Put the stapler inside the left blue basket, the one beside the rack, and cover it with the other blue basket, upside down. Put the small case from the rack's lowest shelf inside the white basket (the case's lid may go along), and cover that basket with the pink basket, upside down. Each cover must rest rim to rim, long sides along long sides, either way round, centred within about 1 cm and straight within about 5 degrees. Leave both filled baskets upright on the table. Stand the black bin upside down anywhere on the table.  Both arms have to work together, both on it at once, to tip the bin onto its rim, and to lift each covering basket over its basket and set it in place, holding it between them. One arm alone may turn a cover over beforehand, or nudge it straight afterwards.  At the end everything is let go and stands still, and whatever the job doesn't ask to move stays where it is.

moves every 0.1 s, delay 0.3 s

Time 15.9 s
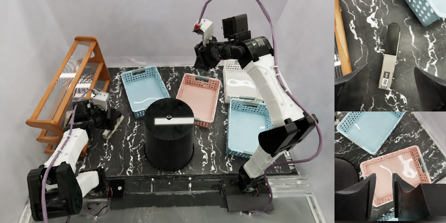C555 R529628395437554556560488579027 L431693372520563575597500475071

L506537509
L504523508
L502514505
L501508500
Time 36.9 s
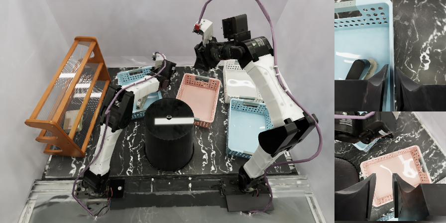C555 R529628395437554556560488579027 L484694436474552581596511524007

L501517498
L501517498499499498533
L501517498499499498533
L501516498499499499529
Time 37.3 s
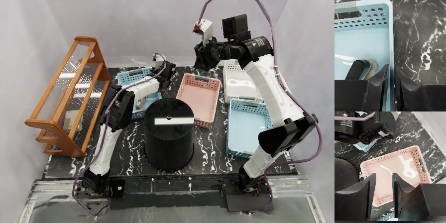C555 R529628395437554556560488579027 L484695436474552581596511524007

L501517496
L501516496496501499500
L501512497497501499500
L502507498
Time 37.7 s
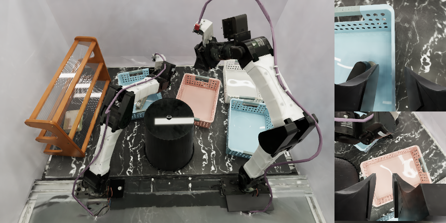C555 R529628395437554556560488579027 L484695437473550582596510526039

L503504498
L503502499
L502501499
L502501499
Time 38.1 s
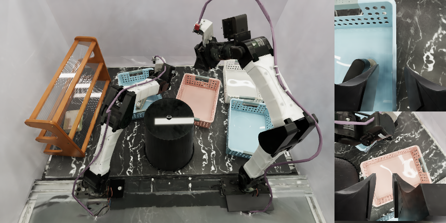C555 R529628395437554556560488579027 L484698436472551581596511526039

hold
hold
hold
hold
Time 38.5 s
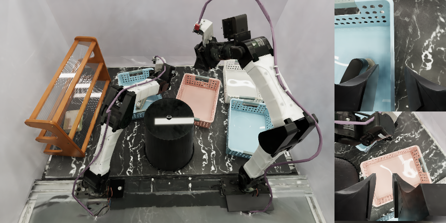C555 R529628395437554556560488579027 L484699436474552581596510525039

hold
L499487499
L499474500
L499459500
L501442502
L488438492497505507500
L471443478490510516500
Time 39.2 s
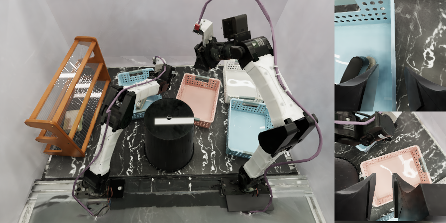C555 R529628395437554556560488579027 L484699435473554580596512524039

L452454460481518526500
L440461451475523532500
L433473444470527535500
L434481441467531535500
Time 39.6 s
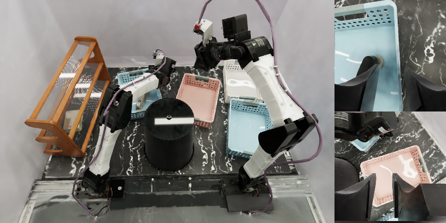C555 R529628395437554556560488579027 L482689432473557578596520518039

L437490437464534534505
L438493434463536532505
L439495434462536529505
L439496434461536526500
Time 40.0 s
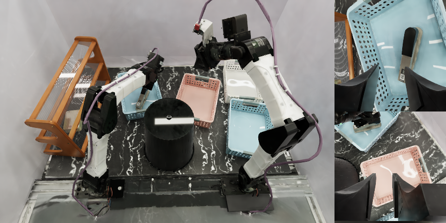C555 R529628395437554556560488579027 L464683417471569566587548488039

L439500434460535522500
L440505432458535520500
L442510430457534517500
L444512429457533514500
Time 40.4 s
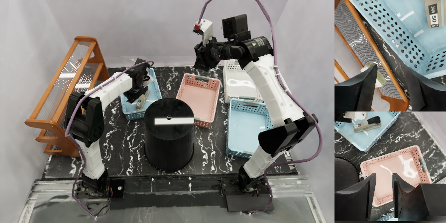C555 R529628395437554556560488579027 L446684397469583547562555444044

L449514430458531510500
L452515432459528507500
L462514446467523504500
L471514459475518501500
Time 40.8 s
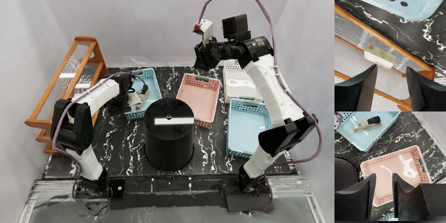C555 R529628395437554556560488579027 L428689377465591520535533412044

L484507476484513500500
L492500487491509499500
L498495495496506499500
L499494495497504499500
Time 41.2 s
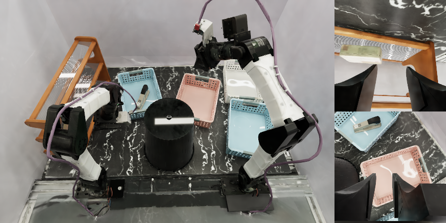C555 R529628395437554556560488579027 L417695362463593498518505402044

L499494495497502499500
L499494495
L498494494
L498495496
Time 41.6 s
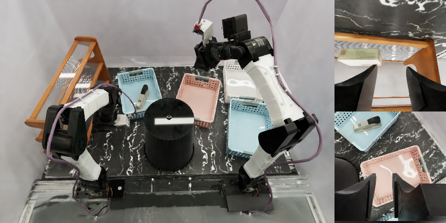C555 R529628395437554556560488579027 L416696361463593496513501401044

L499496498
hold
hold
L501499503
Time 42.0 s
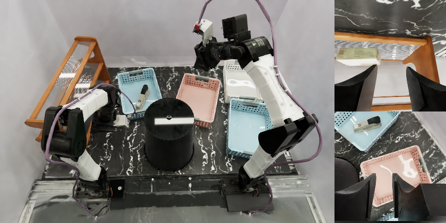C555 R529628395437554556560488579027 L415695359463593495512499401044

L501499503
L501500503
L500500502
hold
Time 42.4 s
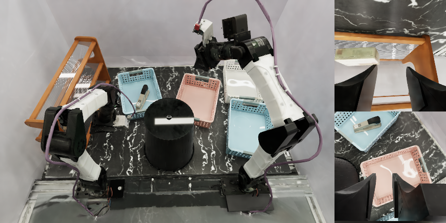C555 R529628395437554556560488579027 L415694359463593494511498401044

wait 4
L489508501500500506482
L478514502500500511482
L466521503499500517467
L458526500497500521480
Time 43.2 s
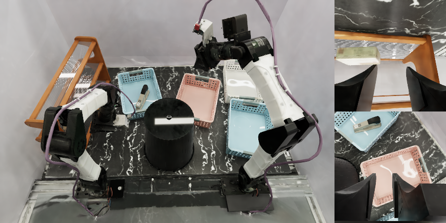C555 R529628395437554556560488579027 L415694359464593495511499401042

L458522502497501519479
L462516505499502515493
L465510507500502511500
L467508507500503508500
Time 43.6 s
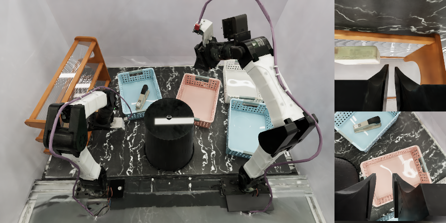C555 R529628395437554556560488579027 L408700360454588492514499401004

L470509505499503506500
L472510504498503505500
L481508501497503504500
L488507499496503504500
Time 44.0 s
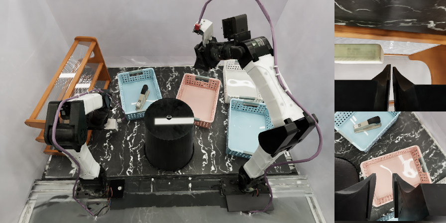C555 R529628395437554556560488579027 L398703362447585493515501401000

L494505497497503503500
L496504495497503503500
L496503494497502503500
L496503493497501503500
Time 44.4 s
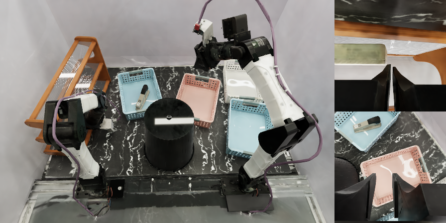C555 R529628395437554556560488579027 L393704364446584494514502401000

L497502494497501503500
L497501496
L498501498
hold
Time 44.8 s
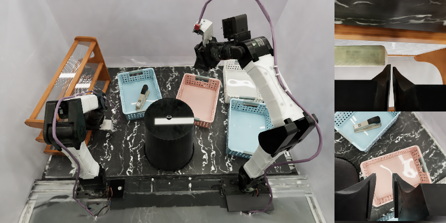C555 R529628395437554556560488579027 L392705363445583493513500401000

hold
hold
hold
L497502499
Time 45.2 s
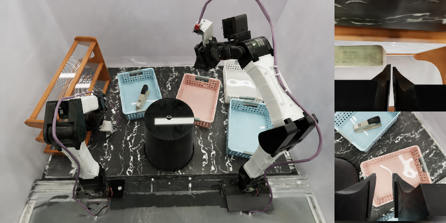C555 R529628395437554556560488579027 L392705362444582493512499401000

L494503498
L491503498
L491503499
L495502501
L498501502
L500500502
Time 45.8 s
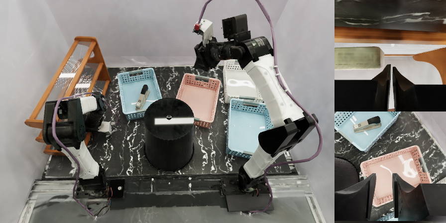C555 R529628395437554556560488579027 L390706361444582491513498401000

hold
L501500501501500500540
L501499501501500500540
L501500501501500500540
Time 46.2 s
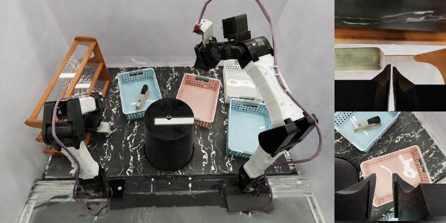C555 R529628395437554556560488579027 L389706361444582492512499401000

L501499501501500500514
L501499501500500500510
hold
hold
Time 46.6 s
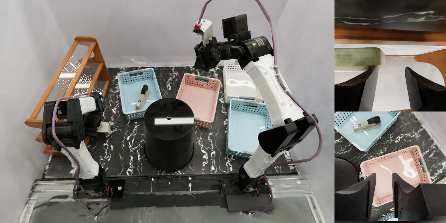C555 R529628395437554556560488579027 L389706362444582492512499401044

hold
hold
L499503505501500499487
L498506509501500499487
L498509512501500498485
